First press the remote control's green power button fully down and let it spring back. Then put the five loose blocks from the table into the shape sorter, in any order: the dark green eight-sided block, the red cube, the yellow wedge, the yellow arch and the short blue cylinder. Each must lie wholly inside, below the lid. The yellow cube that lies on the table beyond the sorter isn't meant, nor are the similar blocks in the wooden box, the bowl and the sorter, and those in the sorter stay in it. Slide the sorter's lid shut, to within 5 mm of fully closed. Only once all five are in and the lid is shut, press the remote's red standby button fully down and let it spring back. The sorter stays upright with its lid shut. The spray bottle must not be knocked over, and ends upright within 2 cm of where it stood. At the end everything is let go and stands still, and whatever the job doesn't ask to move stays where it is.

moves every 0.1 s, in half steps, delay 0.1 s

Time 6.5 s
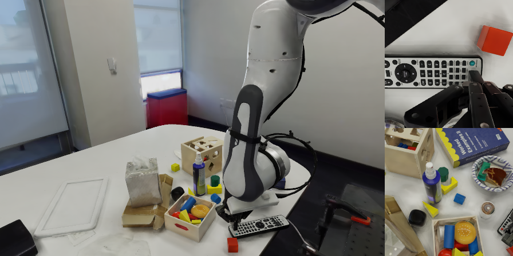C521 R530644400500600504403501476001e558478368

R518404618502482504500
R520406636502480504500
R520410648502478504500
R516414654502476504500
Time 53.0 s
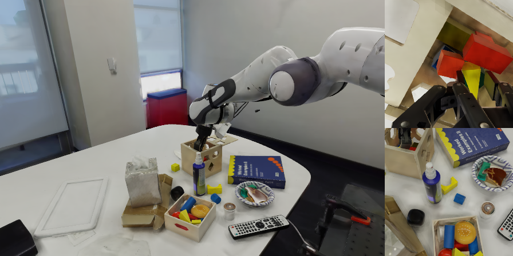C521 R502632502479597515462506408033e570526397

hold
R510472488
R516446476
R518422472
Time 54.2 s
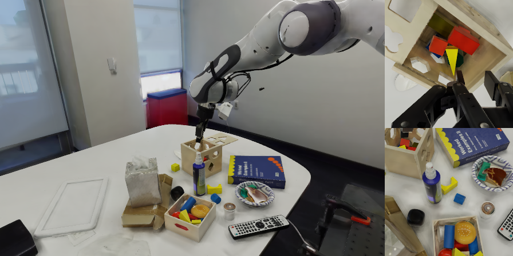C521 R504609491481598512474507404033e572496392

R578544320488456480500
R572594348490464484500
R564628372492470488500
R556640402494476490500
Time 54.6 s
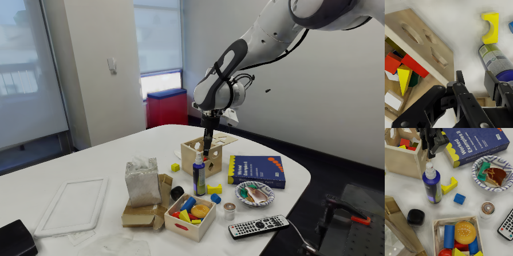C521 R511617469488599503494502400033e573486388

R544642428496480492500
R536612450498486496500
R528582462500490498500
R522542478500492498500
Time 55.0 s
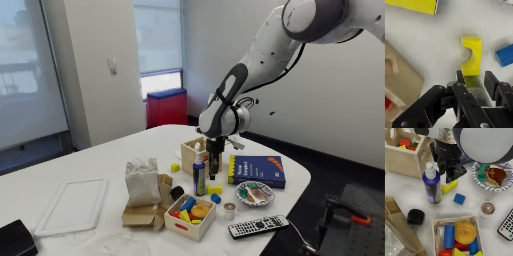C521 R516637458491600499502499400033e571492390

R518512486
R516496494
R516490496
R516490496
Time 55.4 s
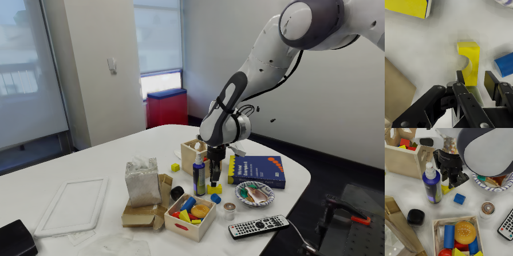C521 R516642456492600499504499400033e570495391

R516490496
R516490496
R516490496
R514492494
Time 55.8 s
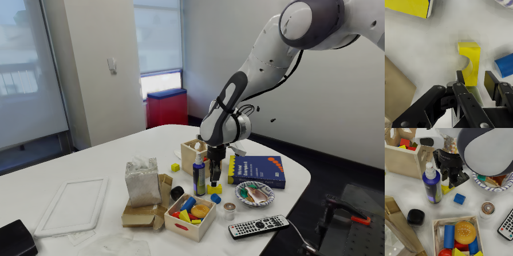C521 R517642457492600499506500400033e571495391

R510494494
R504496494
hold
hold
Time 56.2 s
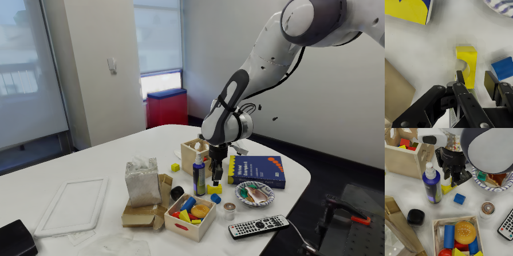C521 R519641456493600499506499400033e571493391

hold
R496502502
R496502502
R496502502
R496502502
R498502502
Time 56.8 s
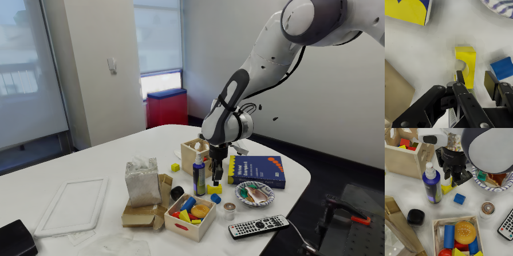C521 R519640456492600499505499400033e571493390

R498502502
R498502502
R498502502
R498502502
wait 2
R494522504
R490544506500502502500
R488560506
R488570506
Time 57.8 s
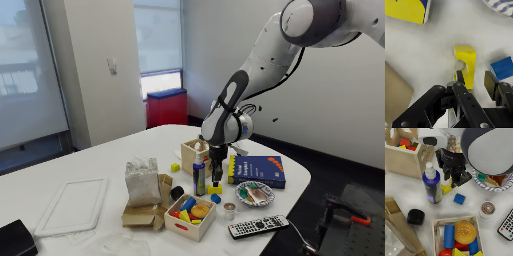C521 R518642455492600499505499400033e571494391

R492556502
R494536500
R494518502
R492506504
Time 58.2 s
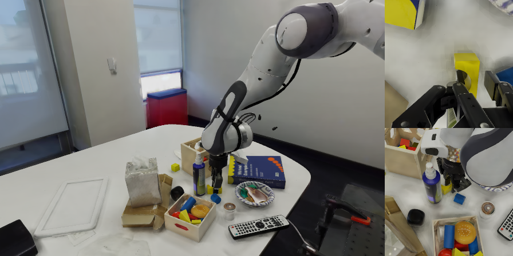C521 R518649455492600499505499400033e569500392

R492502504
R492504504
R494504502
R494506500
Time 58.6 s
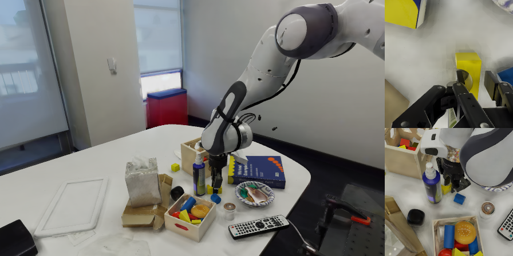C521 R518649455492600499505500400033e569500392

R496506498500500500467
R496504498500500500467
R498502500500500500470
R498500500500502500481
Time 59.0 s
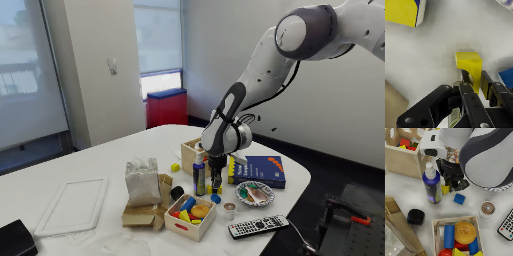C521 R518650455492600499505500400015e569501392

R500500500500502500490
R500500500500502500492
R500500500500502500492
R500500500500502500492
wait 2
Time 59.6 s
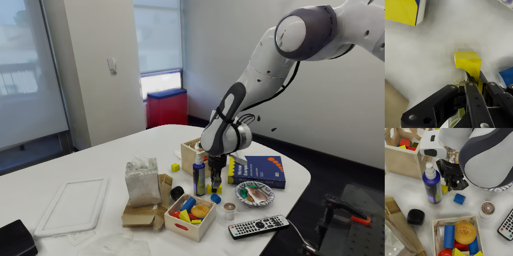C521 R517650455492600499505500400009e569501392

hold
hold
R506476496
R512454490
R516416492
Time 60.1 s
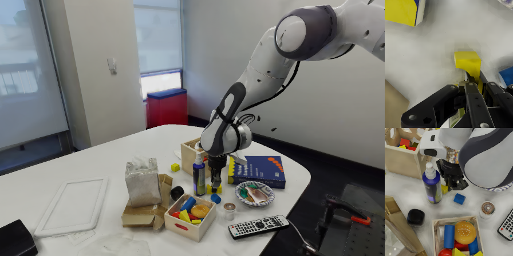C521 R517650456492600500504500400009e569500392

R522384492
R528360488
R534350484
R538348478492498496492
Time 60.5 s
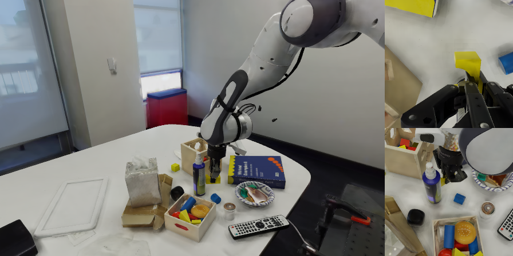C521 R516637459490599502504503400009e571492390

R540350476492498496492
R534362486492502498492
R526374494492504498492
R506410522490512502492
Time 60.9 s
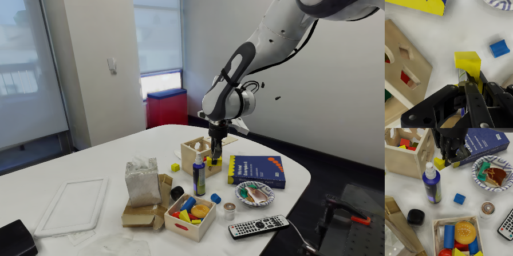C521 R518618461490599502503502400009e576480385

R488442548490518506492
R462470590488528510492
R440488626486534514492
R430502644484536514492
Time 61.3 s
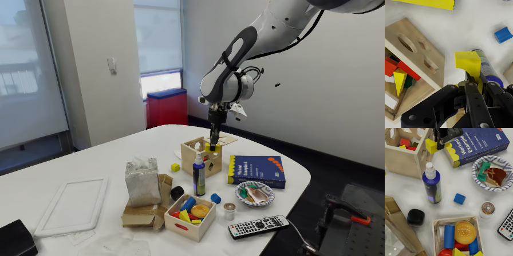C521 R515607469486599501493500400009e578479386

R426512650484534514492
R438518622486526512492
R452518594488520510492
R468514558492512506492
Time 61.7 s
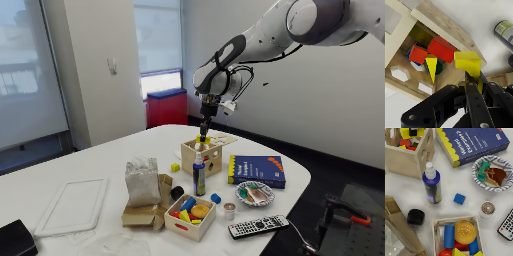C521 R506607488480598499476494403009e575495393

R482506532494506504492
R490500514494502502492
R498494504
R502492500
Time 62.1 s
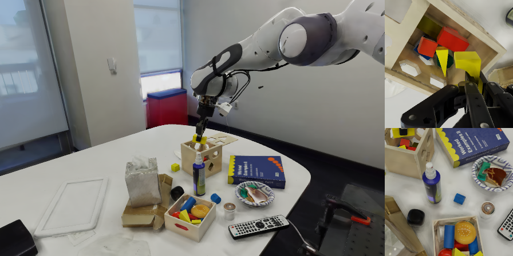C521 R503609493478597499473493404009e574505396

R504494498
R504496498
R504498498
hold
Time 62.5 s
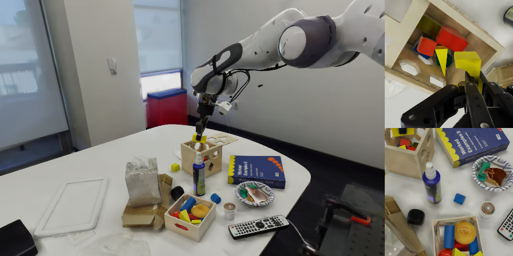C521 R503608493478597497473491404009e574506397

hold
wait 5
R500520506506498490492
R498542510512496482492
R500566512512496482492
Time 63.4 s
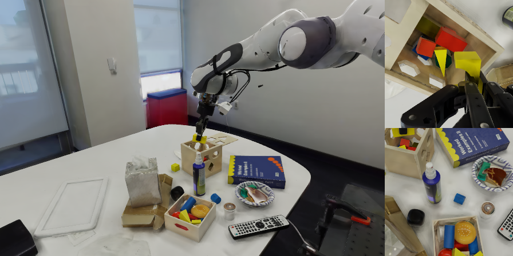C521 R503609493478597496473490404009e574507397

R500582512510498484492
R502588514510500488492
R504588520510500492492
R504576524510500494492
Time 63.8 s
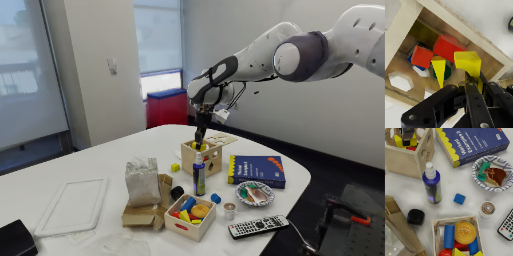C521 R503620491483598496474492404009e572514397

R502562526512500494492
R500540526512500494492
R500522526512500496492
R500508524512500496514
